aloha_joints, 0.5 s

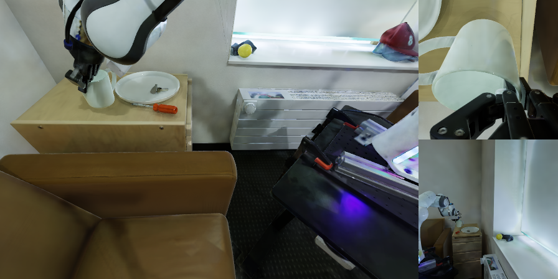R joints 32 65 5 -63 -8 159 -5, 723 520 156, 42 31 -86, -67 74 -6, 8. Camera 156 573 424, 48 -50 -72, -68 -73 6
[0.565, 1.129, 0.079, -1.096, -0.147, 2.769, -0.080, 0.10]

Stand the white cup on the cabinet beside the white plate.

[0.565, 1.202, 0.076, -1.053, -0.147, 2.797, -0.081, 0.00]
